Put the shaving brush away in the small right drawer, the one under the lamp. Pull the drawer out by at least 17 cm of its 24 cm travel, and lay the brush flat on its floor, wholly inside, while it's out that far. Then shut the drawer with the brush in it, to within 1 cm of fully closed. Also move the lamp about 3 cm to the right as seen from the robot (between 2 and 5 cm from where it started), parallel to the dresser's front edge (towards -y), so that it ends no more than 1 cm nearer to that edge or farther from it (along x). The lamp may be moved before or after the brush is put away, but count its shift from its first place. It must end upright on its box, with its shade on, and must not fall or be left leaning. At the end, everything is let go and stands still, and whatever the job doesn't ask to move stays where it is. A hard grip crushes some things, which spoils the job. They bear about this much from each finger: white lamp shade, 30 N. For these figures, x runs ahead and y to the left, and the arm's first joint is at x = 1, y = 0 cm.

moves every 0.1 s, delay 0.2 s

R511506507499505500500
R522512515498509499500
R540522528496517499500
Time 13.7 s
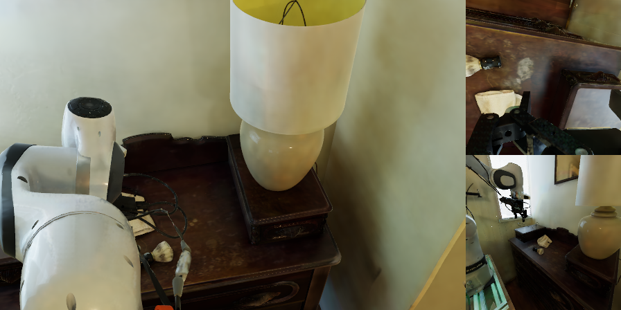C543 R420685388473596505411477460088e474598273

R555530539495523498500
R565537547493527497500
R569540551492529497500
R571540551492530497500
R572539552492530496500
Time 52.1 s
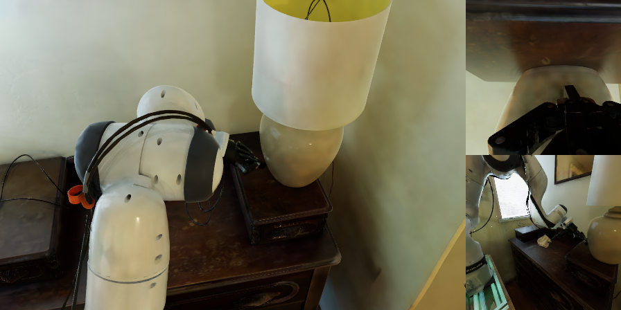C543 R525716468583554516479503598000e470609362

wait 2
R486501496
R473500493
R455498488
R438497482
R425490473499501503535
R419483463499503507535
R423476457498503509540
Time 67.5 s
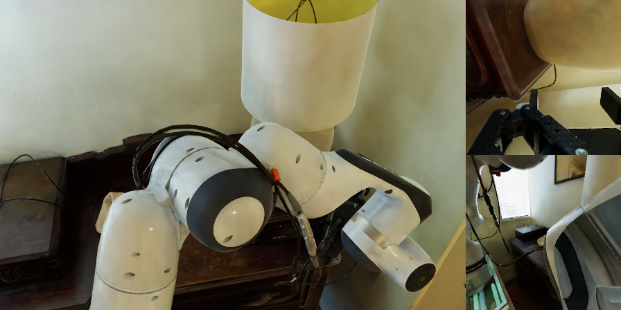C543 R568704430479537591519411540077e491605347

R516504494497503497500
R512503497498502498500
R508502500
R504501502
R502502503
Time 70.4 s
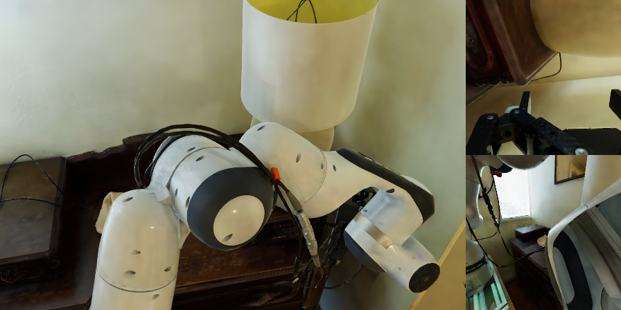C543 R573706428483541590518412543088e492606347

done
